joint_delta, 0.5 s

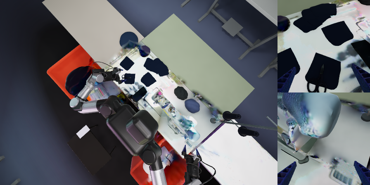R joints 63 -75 -35 -93 19 -50 -11, 246 -509 193, 71 40 -57, 49 -87 -1, 103. L joints 52 43 43 -126 108 48 145, 246 410 190, 75 -32 -58, -38 -92 1, 103. Camera 116 51 1334, 10 11 -99, 74 -67 0

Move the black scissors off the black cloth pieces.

L505611485496397510382500
